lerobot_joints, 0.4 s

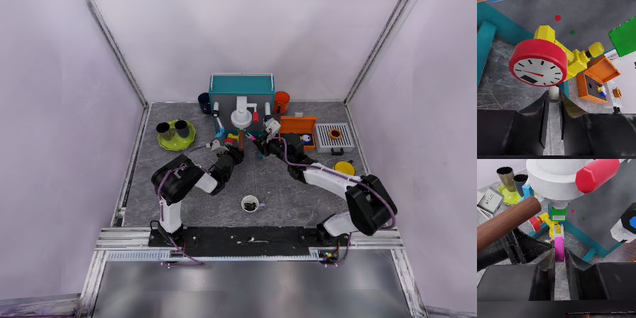R joints 32 82 43 29 -11 -5, 354 -36 190, 71 69 -17, 70 -71 5, 13. L joints -42 110 36 64 -28 -50, 380 34 83, 96 -23 -16, -6 -71 70, 13. Camera -171 29 951, 50 1 -87, 0 -100 -1
{"right_j1.pos": 32.5, "right_j2.pos": 82.3, "right_j3.pos": 42.6, "right_j4.pos": 29.4, "right_j5.pos": -10.6, "right_j6.pos": -5.5, "right_grip.pos": 16, "left_j1.pos": -42.2, "left_j2.pos": 109.9, "left_j3.pos": 35.8, "left_j4.pos": 64.0, "left_j5.pos": -28.1, "left_j6.pos": -49.7, "left_grip.pos": 16}

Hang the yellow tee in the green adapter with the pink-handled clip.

{"right_j1.pos": 32.5, "right_j2.pos": 82.3, "right_j3.pos": 42.7, "right_j4.pos": 29.5, "right_j5.pos": -10.6, "right_j6.pos": -5.5, "right_grip.pos": 0, "left_j1.pos": -43.0, "left_j2.pos": 108.6, "left_j3.pos": 37.8, "left_j4.pos": 58.8, "left_j5.pos": -29.4, "left_j6.pos": -47.1, "left_grip.pos": 0}
